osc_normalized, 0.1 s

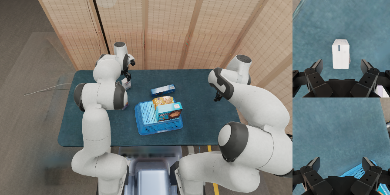R 436 -427 271, 0 0 -100, -93 37 0, 85. L 677 205 145, 0 0 -100, -76 -65 0, 77. Camera -102 34 1125, 52 0 -86, 1 -100 0

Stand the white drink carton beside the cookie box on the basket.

[0.000, 0.000, 0.000, 0.000, 0.000, 0.000, -0.99, -0.003, 0.001, -0.091, 0.000, 0.000, 0.000, -0.82]
